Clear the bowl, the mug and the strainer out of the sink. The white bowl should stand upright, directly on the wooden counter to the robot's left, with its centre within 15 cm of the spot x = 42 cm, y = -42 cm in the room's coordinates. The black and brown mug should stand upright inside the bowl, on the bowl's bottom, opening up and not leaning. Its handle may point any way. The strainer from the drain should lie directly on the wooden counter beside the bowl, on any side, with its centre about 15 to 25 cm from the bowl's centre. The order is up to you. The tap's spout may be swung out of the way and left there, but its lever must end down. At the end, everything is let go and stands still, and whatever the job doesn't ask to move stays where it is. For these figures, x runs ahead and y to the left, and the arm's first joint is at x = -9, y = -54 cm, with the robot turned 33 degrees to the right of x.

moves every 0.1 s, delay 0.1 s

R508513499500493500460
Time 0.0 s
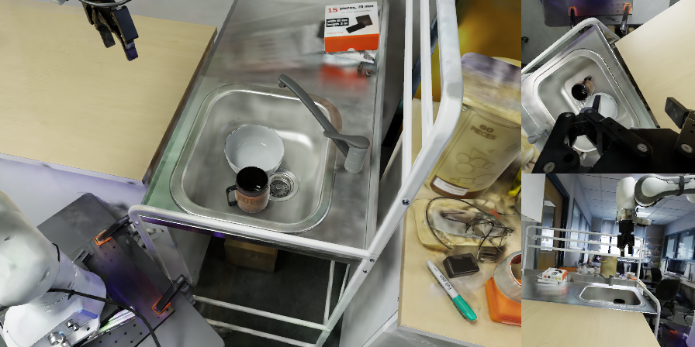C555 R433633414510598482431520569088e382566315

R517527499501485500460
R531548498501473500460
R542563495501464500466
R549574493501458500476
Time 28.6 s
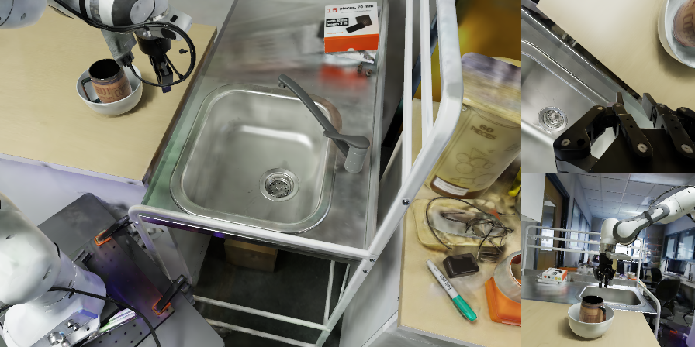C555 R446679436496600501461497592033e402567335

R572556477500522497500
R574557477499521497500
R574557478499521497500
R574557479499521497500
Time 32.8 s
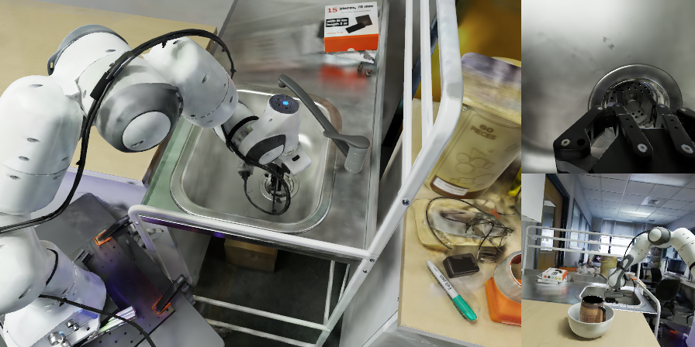C555 R515747406499600500512500599033e450599356

R506504501
R505504501
R505504500
R504504500
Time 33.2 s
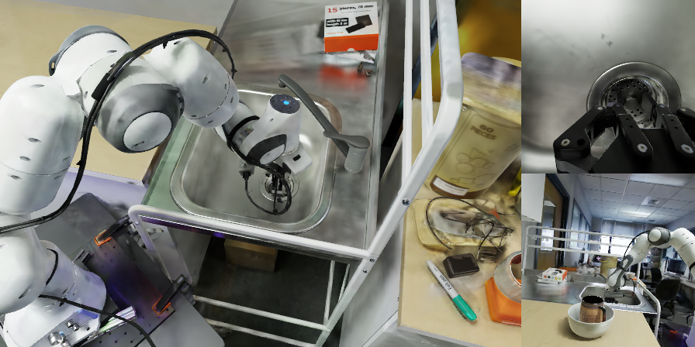C555 R516747407499600500512500599033e451600356

R502502500
hold
hold
R499499500499500499467
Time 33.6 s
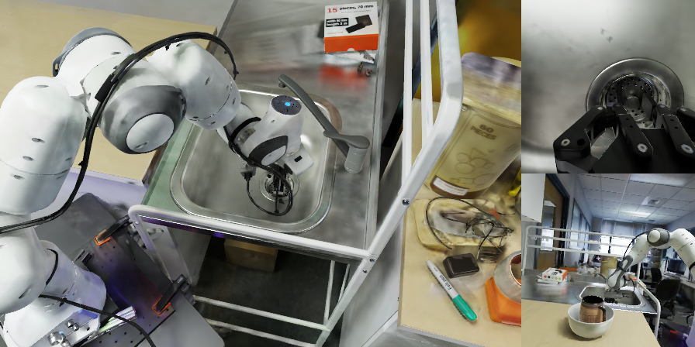C555 R516748406499600500512500599032e451600356

R499499500499500499467
R499499500499500500469
R498500500500501500480
R498500500500501500483
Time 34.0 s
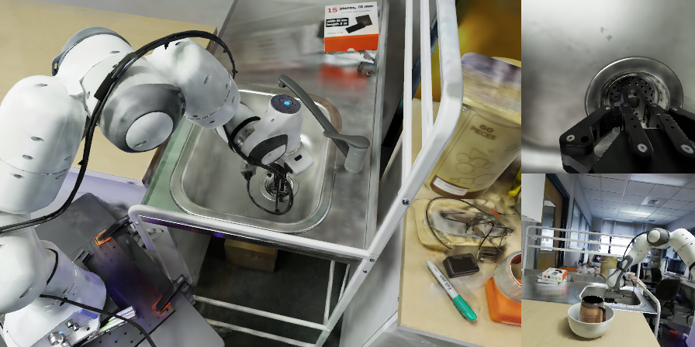C555 R517748407500600500512500599018e451600357

R498500499500501500483
R498500499500501500483
hold
hold
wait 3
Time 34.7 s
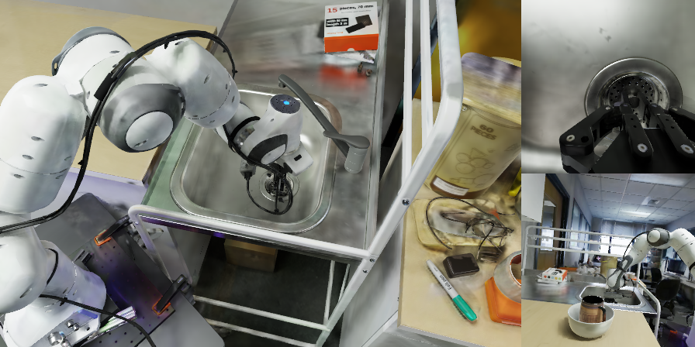C555 R517748407500600500512500599018e451600357

R498500499
R498500499
R498500499
R498500499
R498500499
R498500499
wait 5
R500494499
R500487500
R500481500
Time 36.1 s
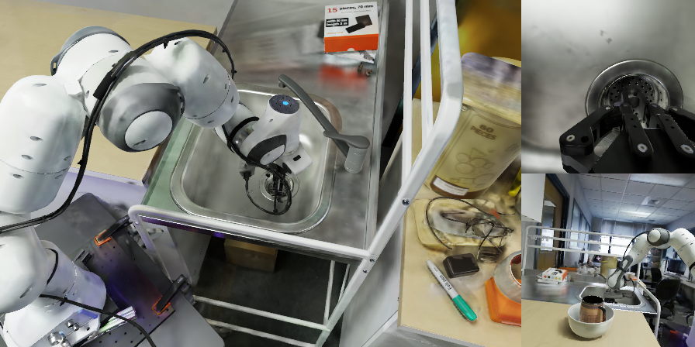C555 R516748406500600500512500599018e450600356

R501475500
R495464499
R488455498
R473440494
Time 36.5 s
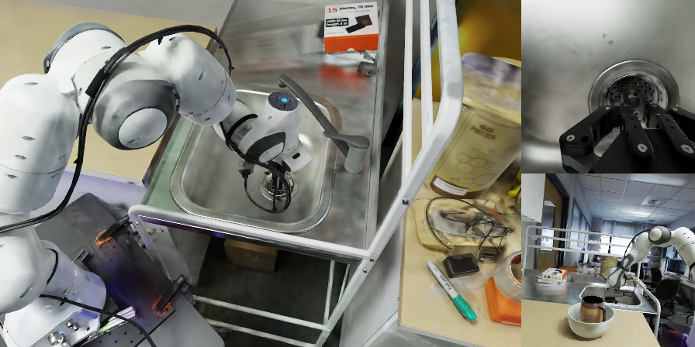C555 R514741406501600500512500599018e446594354

R461427492
R447418490
R437414488
R427417489
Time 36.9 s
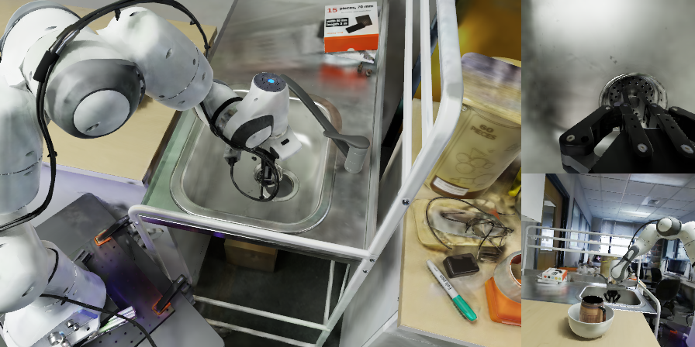C555 R502722404500600499512501599018e433581347

R421422489
R415431492
R412439494
R408449498
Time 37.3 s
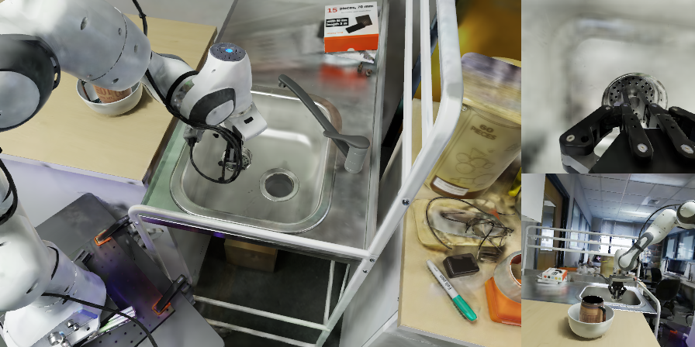C555 R481707403500600498512502599018e415570337

R407457500
R406464503
R406469504
R406471506
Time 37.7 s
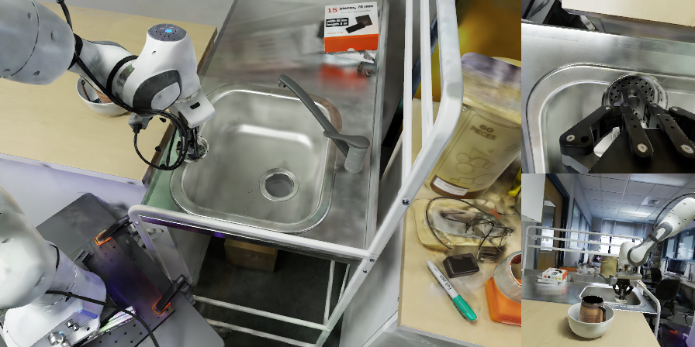C555 R449698404499600498512502599018e396565325

R407472506
R412478508
R416485509
R433495509
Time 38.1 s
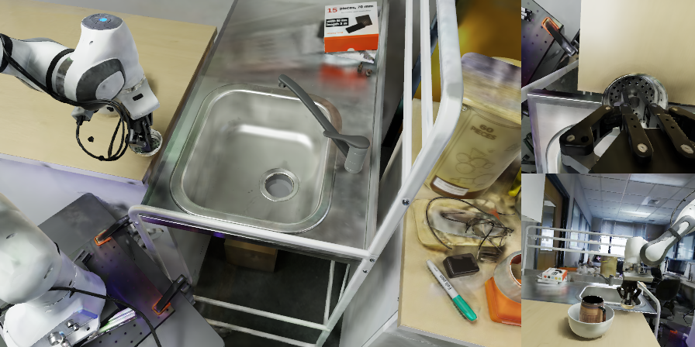C555 R425695406500600499512501599018e385565317

R448504509
R471503509
R487499511
R495495512503501501490
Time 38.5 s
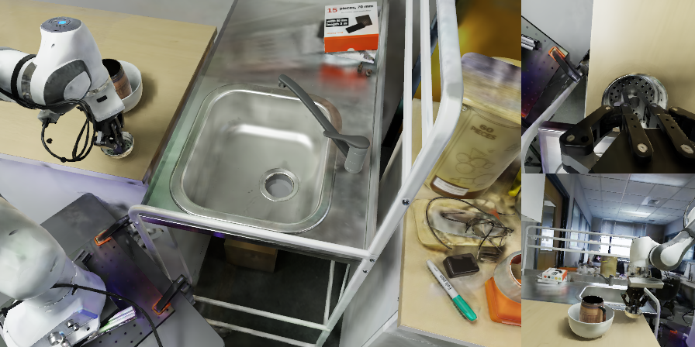C555 R413698405501600497512503599018e382566313

R497494513503501502490
R497493513503500501490
R497493513503500501490
R498494512
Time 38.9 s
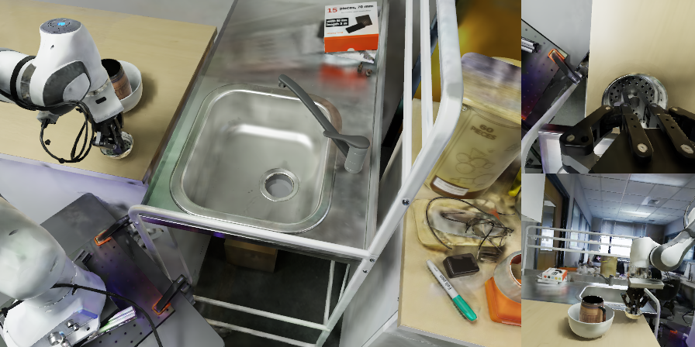C555 R412697406501600499513501599018e382566313

R498495510
R500496506
R501498503
hold
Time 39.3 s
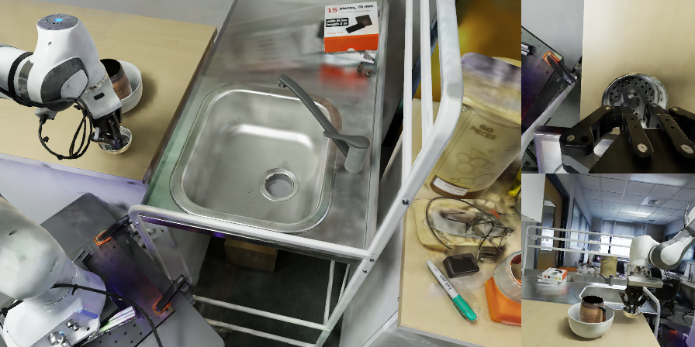C555 R412696409500600501513499599018e381566313

hold
hold
hold
hold
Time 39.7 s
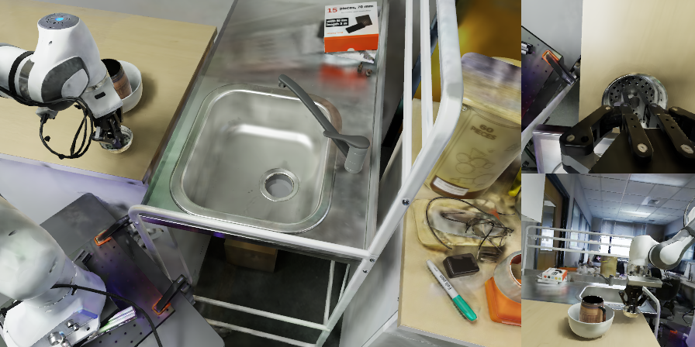C555 R412696409500600501513499599018e381566314

hold
hold
hold
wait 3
R500509500
